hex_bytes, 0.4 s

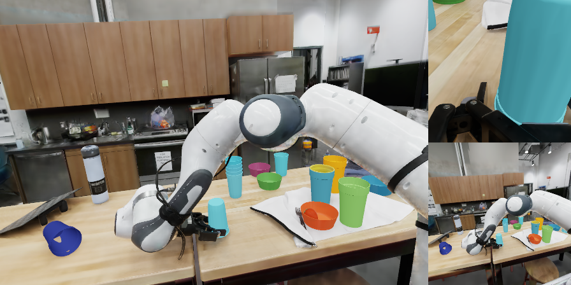R -19 473 679, 85 37 39, 42 -1 -91, 85. Camera 489, -2 24 97, 100 8 0

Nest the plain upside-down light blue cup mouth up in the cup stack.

8008098038018027FFA4E
